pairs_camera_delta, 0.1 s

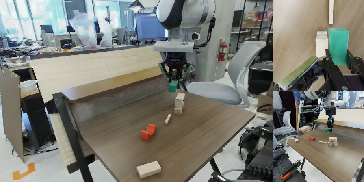R 160 -32 698, 4 93 37, -91 -12 40, 30. Camera 369, -4 -93 -37

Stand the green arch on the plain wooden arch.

position x=+33 y=+3 z=+25 rotation rx=-1.0 ry=-0.6 rz=-0.3 grip=-30
